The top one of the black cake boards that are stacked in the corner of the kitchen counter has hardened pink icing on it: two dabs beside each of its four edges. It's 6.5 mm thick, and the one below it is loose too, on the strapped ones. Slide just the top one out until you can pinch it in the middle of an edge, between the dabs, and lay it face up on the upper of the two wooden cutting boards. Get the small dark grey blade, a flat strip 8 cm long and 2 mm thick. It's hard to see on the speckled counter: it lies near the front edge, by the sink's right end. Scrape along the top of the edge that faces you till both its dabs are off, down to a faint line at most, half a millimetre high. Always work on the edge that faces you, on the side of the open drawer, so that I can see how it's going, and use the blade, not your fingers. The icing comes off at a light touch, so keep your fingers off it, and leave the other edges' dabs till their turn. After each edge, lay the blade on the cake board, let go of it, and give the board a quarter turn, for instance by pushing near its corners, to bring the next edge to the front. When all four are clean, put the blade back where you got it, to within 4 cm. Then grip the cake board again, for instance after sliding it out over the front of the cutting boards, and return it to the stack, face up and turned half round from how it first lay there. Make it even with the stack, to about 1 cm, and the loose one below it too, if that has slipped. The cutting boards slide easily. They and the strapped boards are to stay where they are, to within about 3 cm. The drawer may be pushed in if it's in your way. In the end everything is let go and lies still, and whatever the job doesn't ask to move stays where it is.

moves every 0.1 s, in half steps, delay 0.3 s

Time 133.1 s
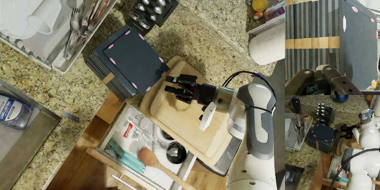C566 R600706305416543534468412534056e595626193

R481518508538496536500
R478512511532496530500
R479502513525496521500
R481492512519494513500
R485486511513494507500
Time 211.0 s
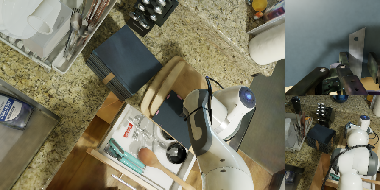C566 R643739286501600501428500570030e582621196

R454432447537524526506
R433452426541522525508
R423466415544522522500
R438480429531514511500
R437484425530516509505
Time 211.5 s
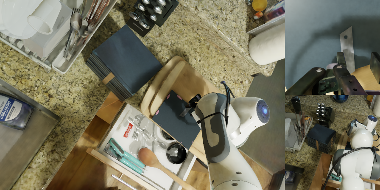C566 R641731285489598515440481578037e582616190

R436482428535518510505
R451486442527514506500
R451484429530514508500
R449480424532518509500
R461484437526514504500
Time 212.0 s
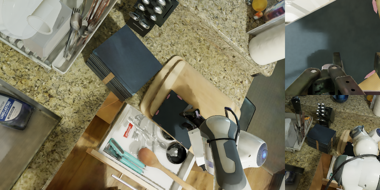C566 R629728276479590538456456578046e578606176

R459488429527516506509
R457490428530520508509
R460500437536524510508
R467510441537528512500
R477518453538528513500
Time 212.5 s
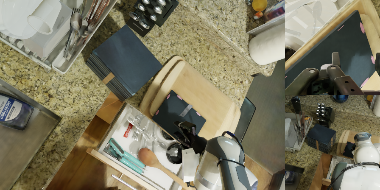C566 R621725267475578557470438572051e573601166

R486524462538530513500
R495532470538530513500
R501540477537532512500
R506550479535532512500
R507558481535532512500
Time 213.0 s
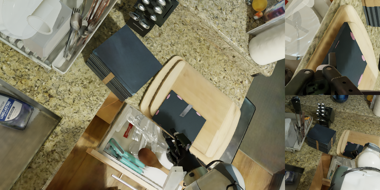C566 R615727262482556581493417555056e573600162

R508560485532534509500
R509562487528538504500
R507558489522542497500
R502554493516546491500
R497546503510536491500
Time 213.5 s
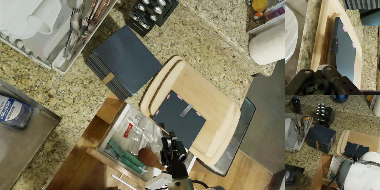C566 R616731262495533594510406533056e578603168

R490540509504526492500
R490532509500514494500
R492526509497508497500
R492524509495502497500
R493522513493500498500
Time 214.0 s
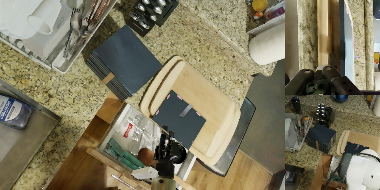C566 R619737264522519596514402516056e583608177

R492522515493498498500
R491524518491498499500
R489526512491498499500
R487530506489498499500e510506505
R485530500489496499500e511506503
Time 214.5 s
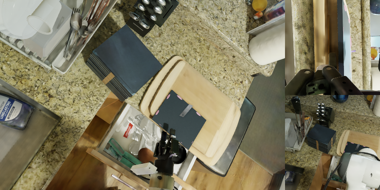C566 R620736267524517595513402514056e584609179

R486532496490498501500
R491530492488498502500
R491530492487498500500
R492524494489498499500
R495516497494498500500
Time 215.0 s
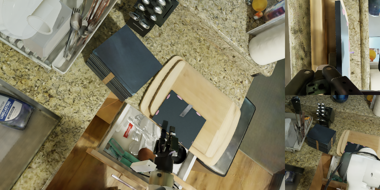C566 R620737268524517596513402514056e585610180

R497508499
hold
hold
hold
hold
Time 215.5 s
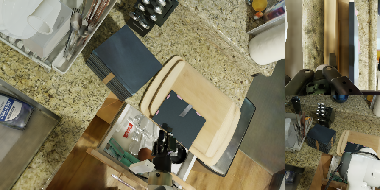C566 R619740267523522595513403519056e585610180

R498498501500500500468
R498498501500500500468
R498498501500500500472
R500498500500500500482
R500498500500500500492
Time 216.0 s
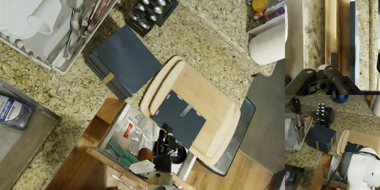C566 R619740268523522595513403519042e585610180

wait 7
R503498501
R504498505
R507498508
R507500510
R504500507
R502502506
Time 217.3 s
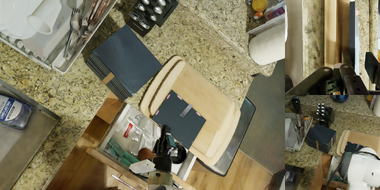C566 R619740268523522595513403519024e585610180

hold
hold
hold
hold
hold
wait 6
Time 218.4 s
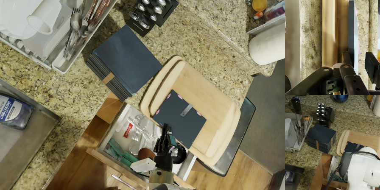C566 R620739269523522595513403519024e585610180

hold
R499500498503500501476
R499500498502500499476
R499498498502500499479
R500496500502500499489
R500496500502500499491
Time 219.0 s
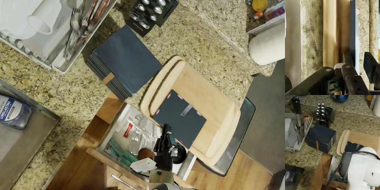C566 R620740269523522595513403519016e585611180

R499498498502500499491
R499498498500500500491
hold
hold
hold
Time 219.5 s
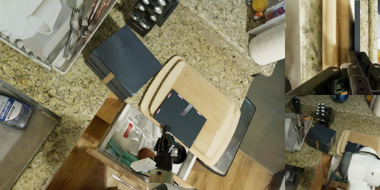C566 R620740269523521595513403518009e586611180

hold
R503464497508498493491
R508426498519498486491
R511420495519486486491
R510428486512474490492
R515440481506466492493
R523444478505462496493
R528448481505462496493
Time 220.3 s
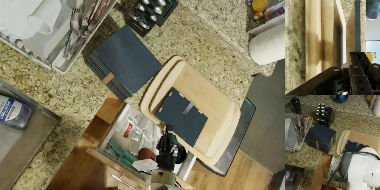C566 R620733270518514597508401513007e586610178

R529452485506460498493
R529462487504456499493
R527472487504452499493
R531482486504448499493
R533492486504448501493
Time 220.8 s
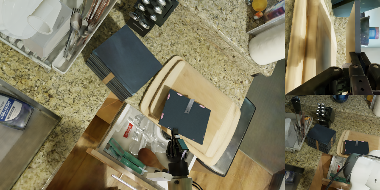C566 R623727265493513599504401513007e589609174

R536500489503446501493
R537504491503446501493
R540504494503444501493
R541502496503442503493
R542502495503442503493
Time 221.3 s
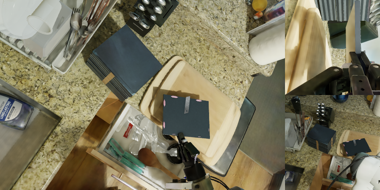C566 R626724262464513592499401514007e595612174

R545502497503442503493
R547502496503442503493
R547502498503440503493
R546500500503440503493
R547500502503442501493
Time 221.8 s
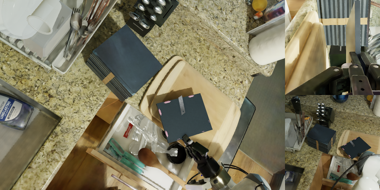C566 R630724259435513575495401513007e606623179

R545500503503444501493
R545500505505446503493
R544498505505450503493
R543498503505454503493
R540500502505458503493
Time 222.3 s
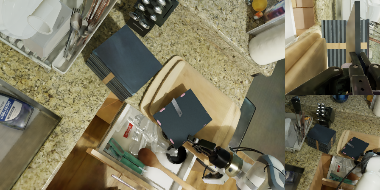C566 R635725259414514549491401512007e616638185

R538500501503462503493
R535502499502472499493
R532504496501482496493
R528504496502488493493
R524500497502492493493
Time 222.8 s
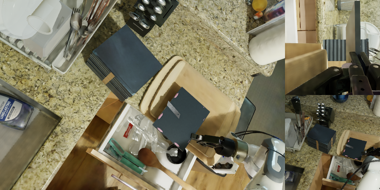C566 R639726260404513524490401510007e623656189

R519498494500494494493
R519498494500494494493
R517500493500496492493
R517506495497496490493
R517512495496498487493
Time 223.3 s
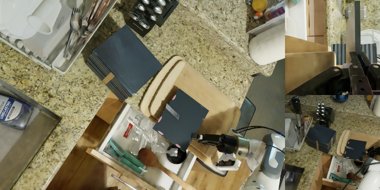C566 R641728260404517520485402512007e624662189

R516516499493498483493
R515516502491498478493
R511512503488498474493
R511512503486500469514
R509510503483500465506
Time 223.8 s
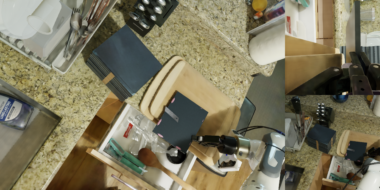C566 R643731258404523518480403516007e624662190

R507516502479502460514
R498504501478502463500e454410512
R494498500478502463514e447404510
R493492498478502463508
R496488493477504459510
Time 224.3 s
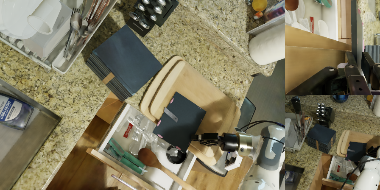C566 R644735259410541512463411525018e619656193

R500488487476504457505
R507486483473502454505
R512484477473502454500
R511448480474502456500
R505412482476502457500
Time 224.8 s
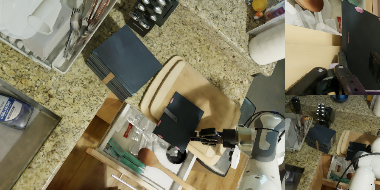C566 R645737259423564504442428538034e610644197

R500420487485502471500
R497442490495502483500
R497474490500504492500
R500498487
R501506489
